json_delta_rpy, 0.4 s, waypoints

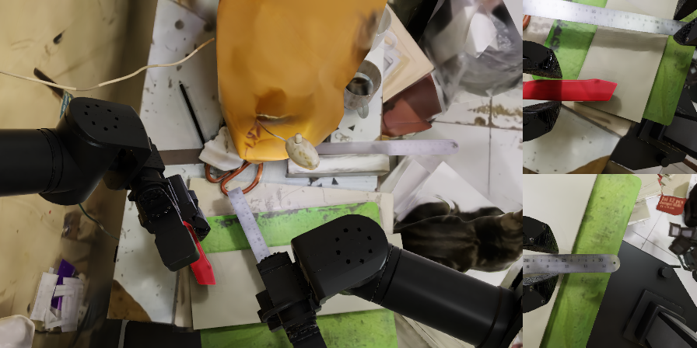R 221 -107 73, -14 -8 -99, -46 89 0, 26. L 334 74 66, -30 -17 -94, -48 88 0, 29. Camera 245 -57 1001, 23 1 -97, 6 -100 0

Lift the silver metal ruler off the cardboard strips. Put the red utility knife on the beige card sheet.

{"right": {"position": {"x": 7.1, "y": 41.1, "z": 1.1}, "rotation": {"roll": 0.0, "pitch": 0.0, "yaw": -1.8}, "grip": 0.00}, "left": {"position": {"x": -7.9, "y": 26.2, "z": -8.0}, "rotation": {"roll": 0.3, "pitch": 0.1, "yaw": -18.0}, "grip": 0.00}}
